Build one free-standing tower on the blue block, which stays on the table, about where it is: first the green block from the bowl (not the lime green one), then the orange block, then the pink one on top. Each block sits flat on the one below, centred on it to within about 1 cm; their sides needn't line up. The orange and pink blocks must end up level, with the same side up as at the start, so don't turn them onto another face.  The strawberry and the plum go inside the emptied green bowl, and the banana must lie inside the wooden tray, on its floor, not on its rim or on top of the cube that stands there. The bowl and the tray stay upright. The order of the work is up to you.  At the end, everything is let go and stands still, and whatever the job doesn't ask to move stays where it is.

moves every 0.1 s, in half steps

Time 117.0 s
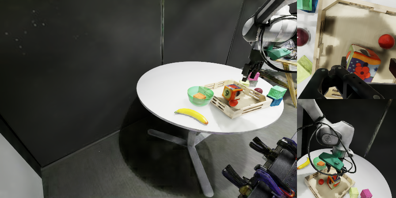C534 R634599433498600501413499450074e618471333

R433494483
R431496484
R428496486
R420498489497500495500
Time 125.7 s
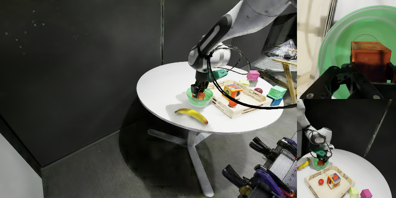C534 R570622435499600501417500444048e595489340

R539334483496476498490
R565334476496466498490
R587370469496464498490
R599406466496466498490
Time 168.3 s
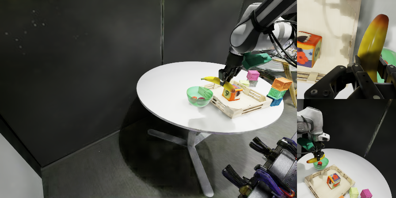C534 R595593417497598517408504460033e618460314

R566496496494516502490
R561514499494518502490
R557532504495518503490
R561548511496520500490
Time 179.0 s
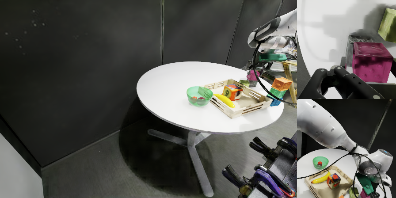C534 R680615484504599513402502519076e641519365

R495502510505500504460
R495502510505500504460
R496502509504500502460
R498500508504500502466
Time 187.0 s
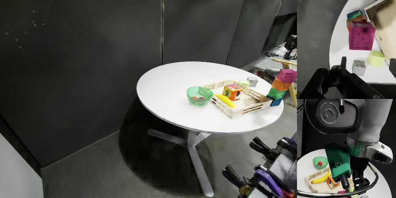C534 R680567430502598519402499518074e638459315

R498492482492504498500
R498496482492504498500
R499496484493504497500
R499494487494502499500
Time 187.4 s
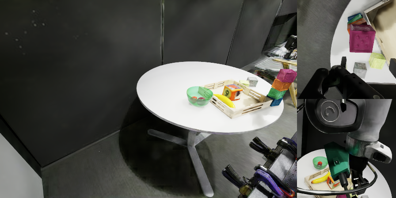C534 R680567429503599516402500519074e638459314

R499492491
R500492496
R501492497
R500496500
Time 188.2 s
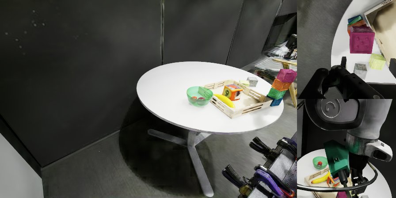C534 R680565428503599515402500519074e638458313

hold
hold
hold
hold
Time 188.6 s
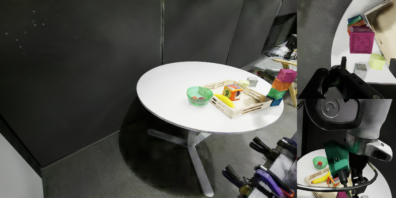C534 R680565428503599515402500519074e638458313

hold
hold
hold
hold
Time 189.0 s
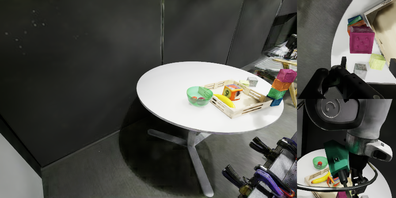C534 R680565428503599515402500519074e638458313

done
